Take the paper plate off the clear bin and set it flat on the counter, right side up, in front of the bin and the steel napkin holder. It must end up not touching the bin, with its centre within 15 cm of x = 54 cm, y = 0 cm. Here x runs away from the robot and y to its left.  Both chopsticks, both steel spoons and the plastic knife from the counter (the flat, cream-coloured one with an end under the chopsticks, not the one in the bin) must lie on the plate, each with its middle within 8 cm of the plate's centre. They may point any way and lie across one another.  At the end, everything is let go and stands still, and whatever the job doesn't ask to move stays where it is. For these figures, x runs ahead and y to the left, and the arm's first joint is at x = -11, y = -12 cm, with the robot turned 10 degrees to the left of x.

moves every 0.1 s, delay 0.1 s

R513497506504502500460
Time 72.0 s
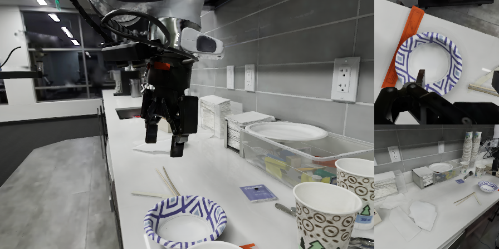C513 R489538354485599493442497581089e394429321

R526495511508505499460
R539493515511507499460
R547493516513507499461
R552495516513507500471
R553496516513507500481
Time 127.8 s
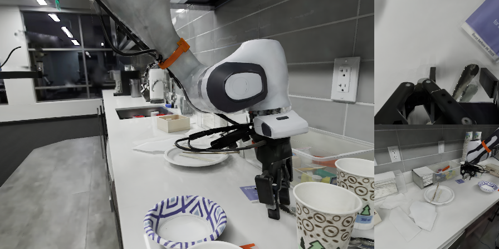C513 R549576366512599491565498576062e441451349

R487506498500512502460
R487505499500508503460
R489504500500506503460
R490503501500505503460e498500505
R491505502500504503463
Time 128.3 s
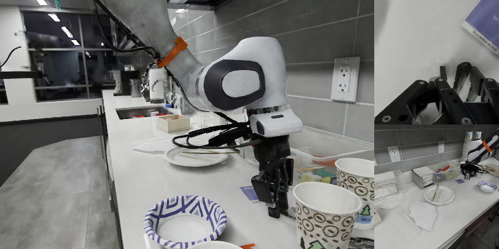C513 R547575364512599491572498570032e440450349

R492505502500504503473
R492505503500504503481
R492505503500504503481
R492505502500504503481
R492505502500504503490
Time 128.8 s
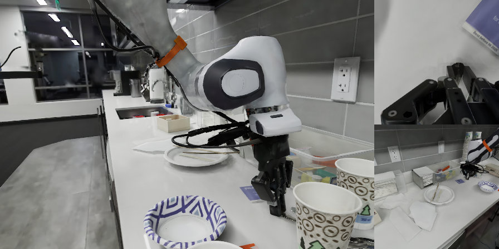C513 R547575364512599491572498569019e440450349

R493505502500503502490
R495505501
R496506500
R497505500
R498505499
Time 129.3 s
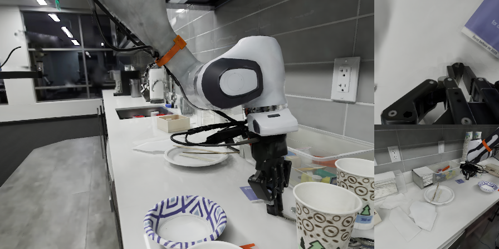C513 R546575365511599491574498567019e439449350

R498505499
R498505499
R498505499
R498505499
R498505499
R498505499
R498505499
R497499500
R496492501
R493485506
R491479510
R488474519
R486470525
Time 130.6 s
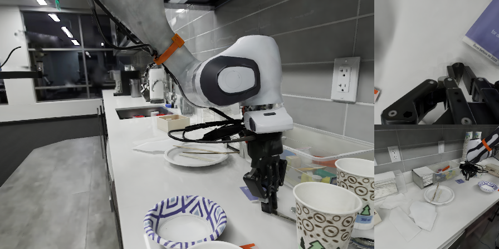C513 R543574367508599490575501567019e438449351

R482468530
R481469531
R480470531499497498490
R480472531499495498490
R481474532499494498490
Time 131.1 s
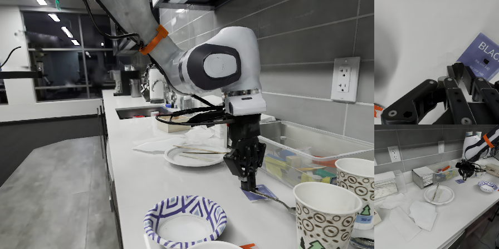C513 R534568381507599491574501567019e432445352

R481475533499494497490
R481476534500494497490
R481477534500494497490
R482478534500494497490
R482478534500494497490
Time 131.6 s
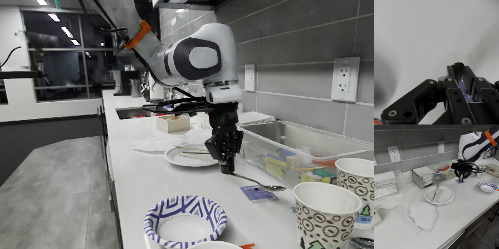C513 R525564396507599492570501572019e426442354

R482479535500493497490
R483479536500493498490
R483480536500494497490
R484481536500494497490
R486481537500494497490
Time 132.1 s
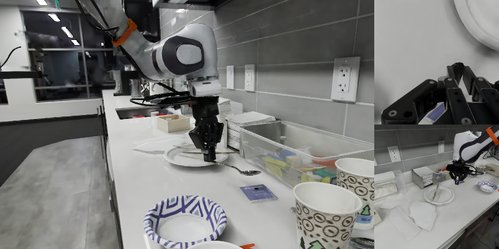C513 R514562411506600493564501577019e423441356

R487482537500494497490
R488482538500494497490
R489483539500494497490
R490485540500494497490
R491487541500494496490
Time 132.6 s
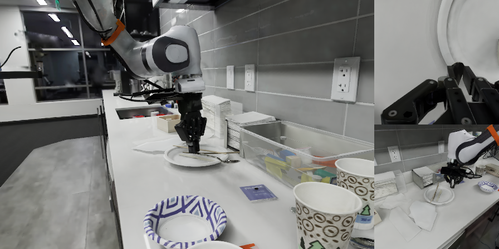C513 R504560425506600494559501581019e420441358

R492491542499494496490
R493494543499494496490
R494499544499495497490
R495502545500495497490
R498507542500497497490
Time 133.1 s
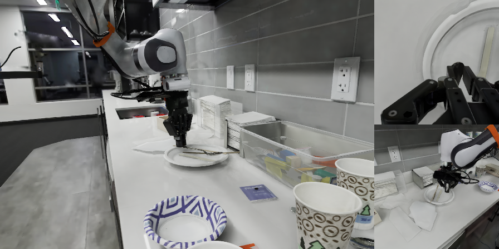C513 R494560440506600495553501585019e418443362

R501509537500498496490
R504508531500499496490
R509509525500499496490
R513507520501499496490
R515506517501499496490
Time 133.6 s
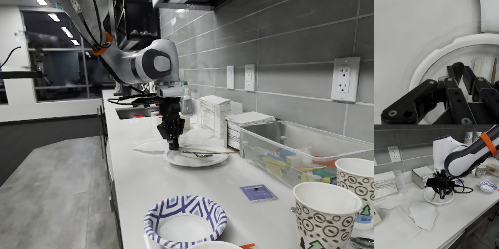C513 R488567449505600494552503585019e419446369

R516504515502499495490
R516502515502499495490
R515501514502499495490
R516501513502499495490
R516502513502499495490
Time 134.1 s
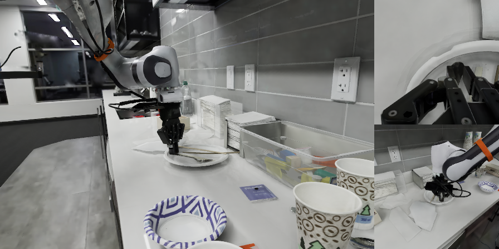C513 R488571450505600493552504585019e420449371

R517502512502499495490
R516499512503499495486
R516497512503499495500
R516495512502499495500
R500500500500500500500
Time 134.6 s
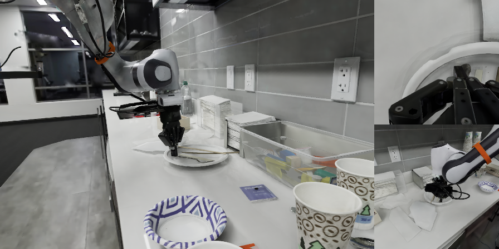C513 R488573451505600493552503585000e420450372

hold
hold
R503498502
R504496503
R505496503
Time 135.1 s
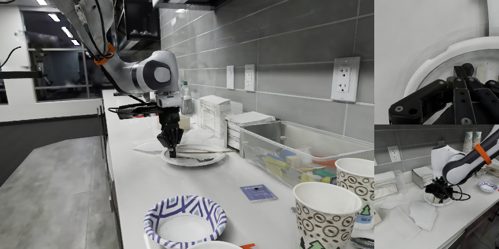C513 R486574450504600492553505585000e420450372

R505496503
R505496503
R505496503
R505496502
R504497501
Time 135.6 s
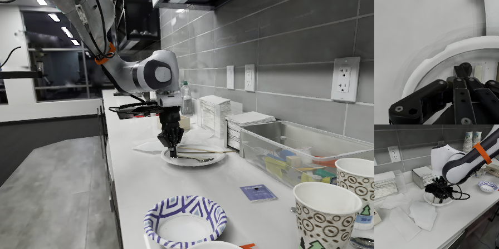C513 R487574450504600493553504585000e421450372

R502499500
hold
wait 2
R500494500
R500487500
R500481499
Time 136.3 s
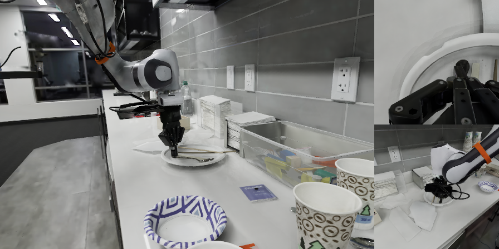C513 R488573451505600493552503585000e421450371

R500476497
R507476485499500501540
R514478474498500501540
R522483464498499500540
R524488458497498499539
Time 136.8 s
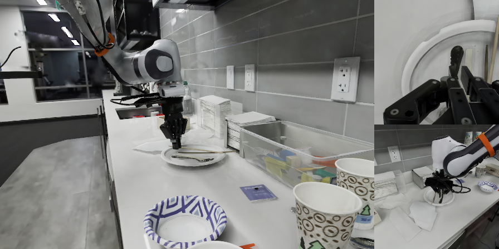C513 R492565449507600494554501584018e420447368

R524492454496497498529
R522494454496496497520
R521495456496495495510
R522496458497495494500
R522497459497494494500
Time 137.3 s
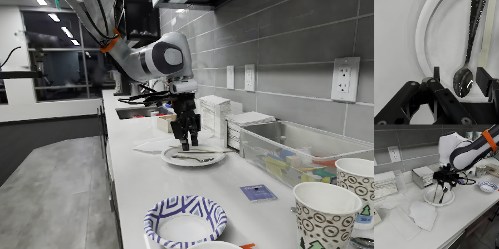C513 R503562434512599490553502585053e421444363

R522497458497494494500
R523497458497494494500
R523497458497495494500
R523497458498495494500
R523498459498494494500
